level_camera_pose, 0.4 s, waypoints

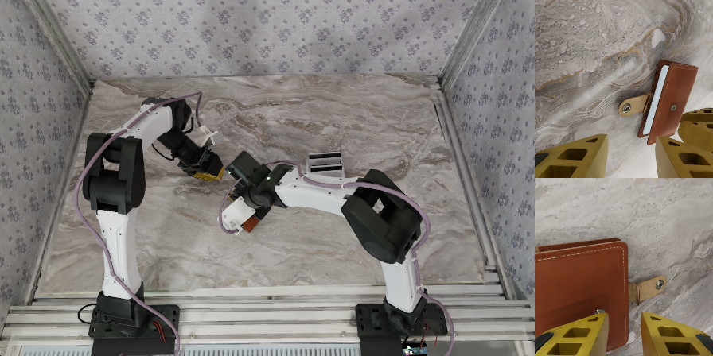R -69 918 454, -36 89 28, -71 -45 54, 21. L -145 905 522, 59 76 -26, 71 -65 -28, 28. Camera 970, -1 87 50, 100 1 0
R483730363464589528429455554021 L464726381559576474571435472028

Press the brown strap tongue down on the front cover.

R492730358438562548451422538000 L466731379559577475571436471028
